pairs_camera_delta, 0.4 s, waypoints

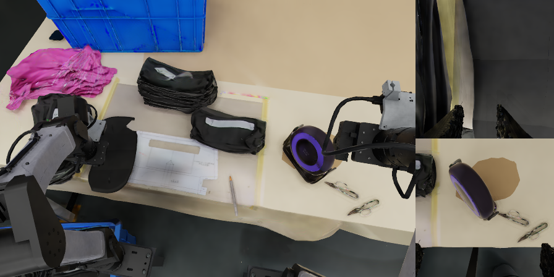R 298 15 498, 8 1 100, 98 16 -8, 94. L -339 56 759, -20 29 93, 97 16 16, 28. Camera 752, 0 -44 -90

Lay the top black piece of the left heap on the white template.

R: position x=+0 y=+0 z=+0 | L: position x=-2 y=+8 z=+19 rotation rx=-0.3 ry=-0.1 rz=+0.7 grip=-1
